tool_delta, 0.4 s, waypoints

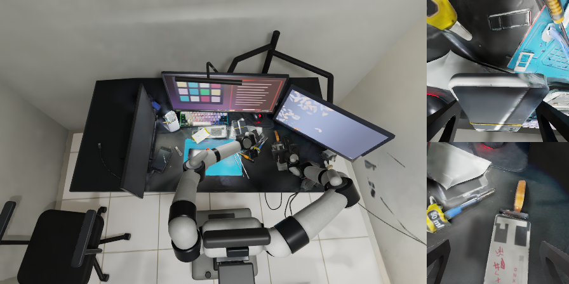R 357 1149 427, -20 71 68, 96 -1 29, 89. L 170 1181 508, -13 90 42, -95 0 -31, 75. Camera 1248, -1 93 38, 100 1 0

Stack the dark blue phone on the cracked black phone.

R500500500500500500501 L455638477505493520480
